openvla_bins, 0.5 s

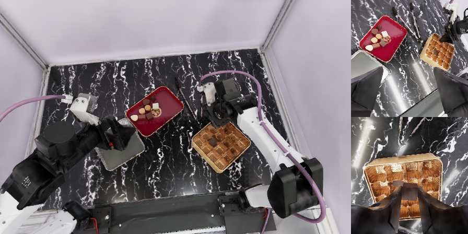R 158 16 850, -22 6 97, 81 -54 21, 29. L -165 27 633, 48 -55 68, 86 14 -49, 87. Camera 915, -1 -42 -91

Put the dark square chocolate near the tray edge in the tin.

141 139 143 124 128 129 40 128 128 128 128 128 128 255
